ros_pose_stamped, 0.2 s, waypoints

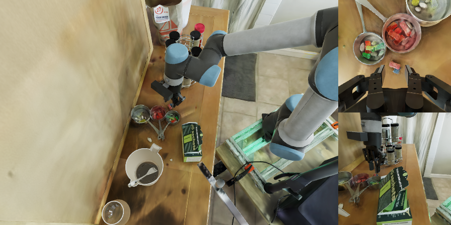R 519 -36 52, 6 9 -99, 81 -59 0, 36. Camera 483 448 891, 4 -45 -89, -100 -8 0
pose: {position: {x: 0.5187, y: -0.0357, z: 0.0523}, orientation: {x: -0.891, y: -0.452, z: -0.048, w: 0.024}}
gripper: {position: 0.0357}

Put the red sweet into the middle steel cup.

pose: {position: {x: 0.5177, y: -0.0357, z: 0.0310}, orientation: {x: -0.899, y: -0.436, z: -0.048, w: 0.023}}
gripper: {position: 0.0356}
